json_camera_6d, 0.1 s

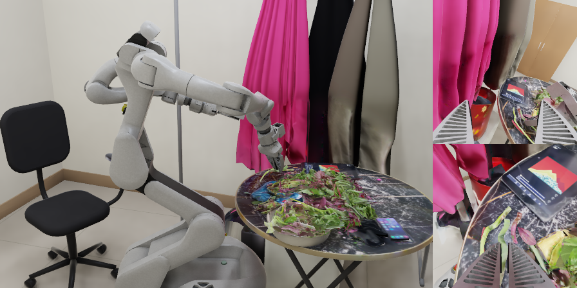R 277 113 2074, 33 72 62, 71 24 -66, 12. L 109 -123 2152, 94 32 11, 11 2 -99, 118. Base. Camera 852, 0 -94 -34
{"right": {"position": [0.277, 0.113, 2.074], "rotation": [0.619, -0.656, 0.432, 0.714, 0.242, -0.657], "gripper": 0.012}, "left": {"position": [0.109, -0.123, 2.152], "rotation": [0.322, -0.947, 0.018, 0.114, 0.020, -0.993], "gripper": 0.118}, "base": [0.000, 0.000, 0.000]}

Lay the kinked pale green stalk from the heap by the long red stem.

{"right": {"position": [0.278, 0.113, 2.074], "rotation": [0.621, -0.655, 0.431, 0.713, 0.243, -0.657], "gripper": 0.010}, "left": {"position": [0.109, -0.122, 2.152], "rotation": [0.322, -0.947, 0.017, 0.114, 0.020, -0.993], "gripper": 0.118}, "base": [0.000, 0.000, 0.000]}
